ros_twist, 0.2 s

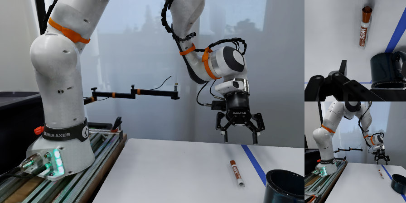R 537 121 103, 2 -59 -81, 100 2 1, 88. Camera 350 -485 418, -17 95 -28, 99 17 -1

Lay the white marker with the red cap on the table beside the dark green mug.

twist: {linear: {x: -0.001, y: 0.001, z: 0.002}, angular: {x: -0.02, y: -0.02, z: 0.02}}
gripper: {position: 0.088}
